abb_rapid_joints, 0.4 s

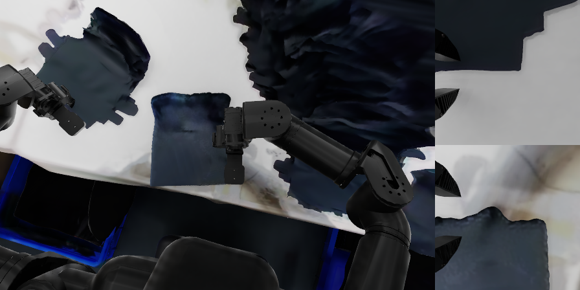R joints -71 -18 87 -85 35 -34 78, 404 22 15, 10 2 -99, -22 98 0, 50. L joints 80 97 59 -91 -23 -14 -58, 399 535 22, 12 19 -97, -85 53 0, 36. Camera 161 6 992, 23 5 -97, 22 -98 0
T_ROB_R: MoveAbsJ [-71.0,-17.9,87.0,-84.6,34.8,-34.4,78.0], vmax, fine, tool0;
T_ROB_R: g_MoveTo 50.0;
T_ROB_L: MoveAbsJ [80.1,97.3,59.0,-91.0,-23.4,-14.5,-58.3], vmax, fine, tool0;
T_ROB_L: g_MoveTo 35.8;

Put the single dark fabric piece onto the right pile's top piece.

T_ROB_R: MoveAbsJ [-71.2,-17.9,86.8,-84.7,34.4,-34.5,78.5], vmax, fine, tool0;
T_ROB_R: g_MoveTo 0.0;
T_ROB_L: MoveAbsJ [79.7,97.1,59.2,-91.1,-23.3,-14.9,-58.9], vmax, fine, tool0;
T_ROB_L: g_MoveTo 0.0;
